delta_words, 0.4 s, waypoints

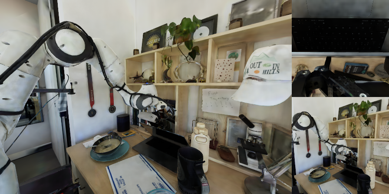R 86 325 734, 21 95 25, -75 -1 66, 88. Camera 483, 0 12 99, 100 0 0

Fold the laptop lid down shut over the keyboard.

R left 37 down 56 near 42 tipnear 5 tipleft 4
